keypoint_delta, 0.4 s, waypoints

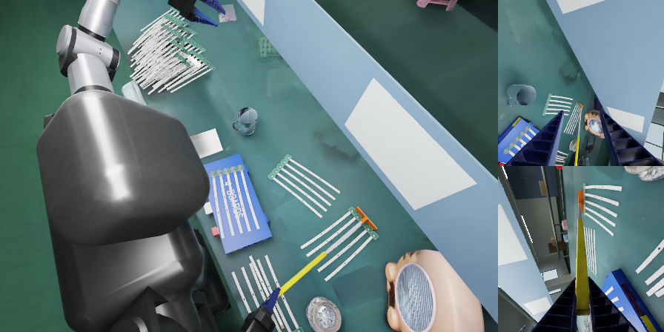R 81 792 -29, 64 33 70, -27 94 -19, 15. L -93 493 731, 82 57 -1, 56 -82 -12, 50. Camera 969, 0 91 42, 100 0 0

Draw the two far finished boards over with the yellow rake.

R463499469495519497503491502 L500500500502496500497504501
